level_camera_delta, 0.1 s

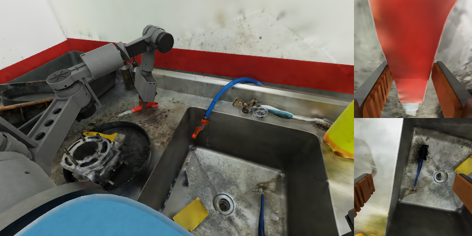R 300 355 51, 0 100 0, -98 0 17, 68. L -178 466 561, -28 95 -13, 45 0 -90, 31. Base. Head 36 46. Camera 788, -4 70 72, 100 6 0

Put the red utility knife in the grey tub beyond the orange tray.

R500500500500500500501 L500490500500500500469 B500500500 E500500
